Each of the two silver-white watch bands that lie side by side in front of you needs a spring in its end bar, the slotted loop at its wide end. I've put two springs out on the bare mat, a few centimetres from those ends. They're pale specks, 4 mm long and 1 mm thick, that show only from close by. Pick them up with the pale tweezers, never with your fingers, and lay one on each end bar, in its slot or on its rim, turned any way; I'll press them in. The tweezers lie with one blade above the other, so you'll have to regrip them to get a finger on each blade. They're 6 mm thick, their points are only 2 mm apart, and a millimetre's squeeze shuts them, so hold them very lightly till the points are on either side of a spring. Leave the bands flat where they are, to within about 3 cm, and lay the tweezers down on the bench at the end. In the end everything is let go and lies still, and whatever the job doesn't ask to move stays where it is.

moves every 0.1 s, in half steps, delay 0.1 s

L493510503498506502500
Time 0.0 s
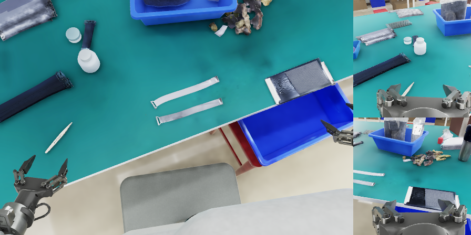C575 R607715310460558571586496552090e591698183 L412718283510560580599500487089e431674141

L485520508493512503500
L469534513489518504488
L461544516485522506488e382468537
L455548515485524508483e375456546
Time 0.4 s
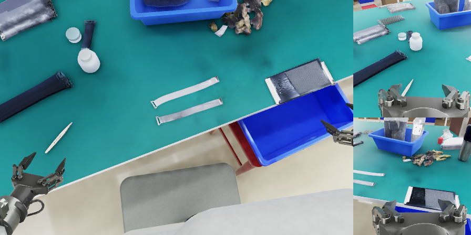C575 R607715310460558571586496552090e591698183 L409722285518564575597501476083e420672145

L460552511485526508489
L460554511483524507486
L457552515483524507491
L461546516487522506486e414456566
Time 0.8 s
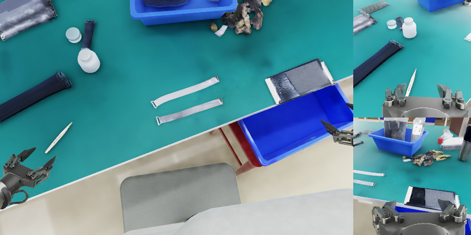C575 R607715310460558571586496552090e591698183 L401732289527573562590502458064e397665156

L463540512489518504490e429456559
L471536505489516504494
L483520503493508503500
L485514504495506503491
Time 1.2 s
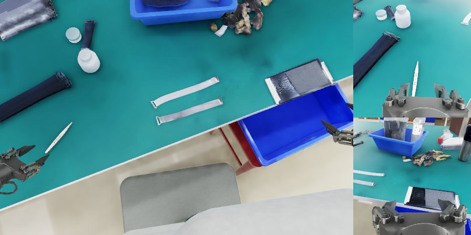C575 R607715310460558571586496552090e591698183 L396739291532578553584502446053e384658167

L487516504494508501491
L485514506494508501494
L487512504496506501500
L491512503498504502500
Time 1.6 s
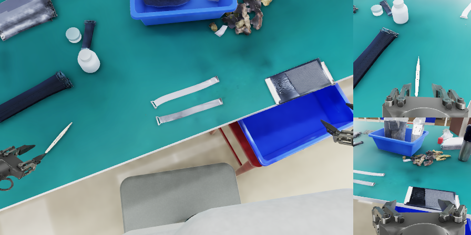C575 R607715310460558571586496552090e591698183 L393742292534581548581501441045e380655172

L491510503498504502500
L491510503498504502500e482478521
L491508505498504502500e482478523
L492510499496504501500
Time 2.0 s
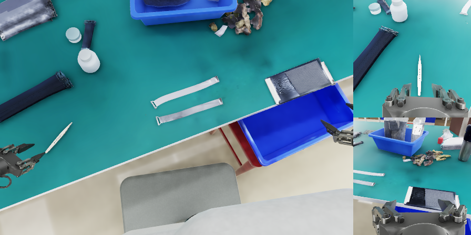C575 R607715310460558571586496552090e591698183 L392744293535582546579501439045e377652176

L496506499
hold
hold
hold
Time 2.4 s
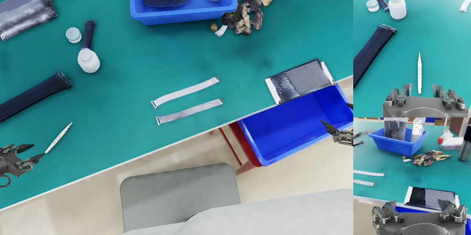C575 R607715310460558571586496552090e591698183 L391745292535582544578500438045e376651178

hold
L503506507
L508512512
L515520521500500500494
L518526525500502500494
L512518514
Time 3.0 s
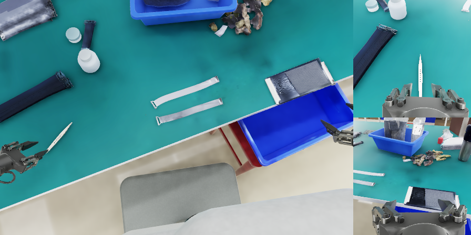C575 R607715310460558571586496552090e591698183 L394748296535582545578500438041e374651181

L508518512500500500495
L509520516500500500495
L510520514
L505512509
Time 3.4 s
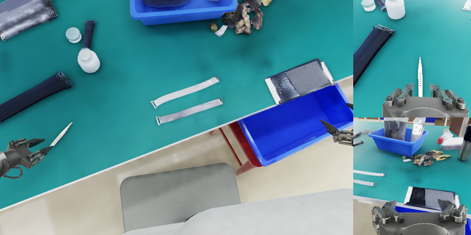C575 R607715310460558571586496552090e591698183 L396752299536582544578500437035e373651186

L505510507500500500495
L503510507500498500495
L503512507
L503512505
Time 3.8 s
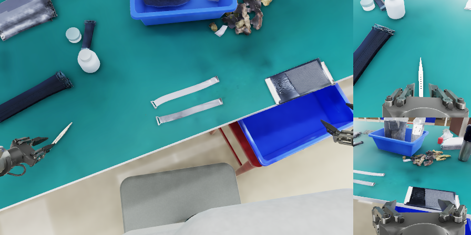C575 R607715310460558571586496552090e591698183 L397754301536582544578500437031e372652188

L503510505
L503512505
L503512505
L502508502
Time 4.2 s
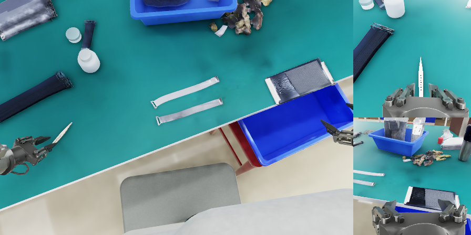C575 R607715310460558571586496552090e591698183 L398756302536582544578500437031e373655189

hold
hold
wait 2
L498504500
L498506500
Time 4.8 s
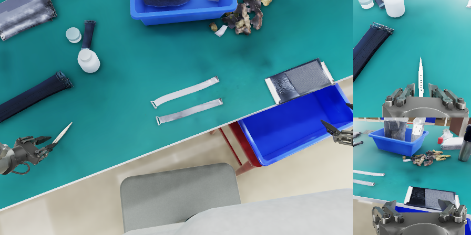C575 R607715310460558571586496552090e591698183 L398756302535582544578500438031e373656189

L500506500
L502506500
L502506500
L500506500
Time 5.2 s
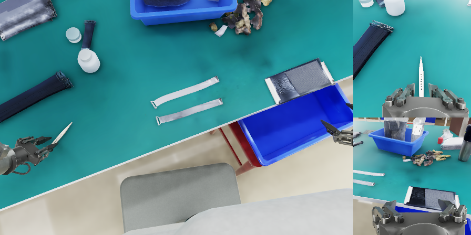C575 R607715310460558571586496552090e591698183 L398758302535582544578500438030e373656189

L500506500
L500508500
L500508500
L500506500
